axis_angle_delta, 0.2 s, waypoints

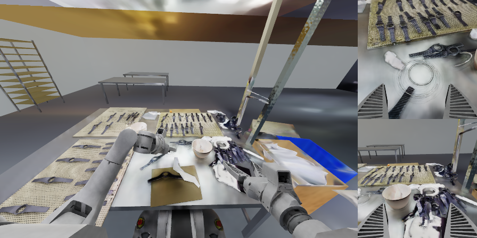R 213 -255 201, 93 1 -36, 0 -100 -2, 119. L 429 99 68, 64 -17 -75, -25 -97 1, 119. Base. Camera -120 25 613, 87 -1 -49, 1 -100 3

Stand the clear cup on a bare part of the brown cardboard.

right position: 0.0 0.0 0.0
left position: 2.6 -2.0 -0.4; rotation: 0.62 0.60 -0.51 2.3
base: -0.1 0.0 0.0
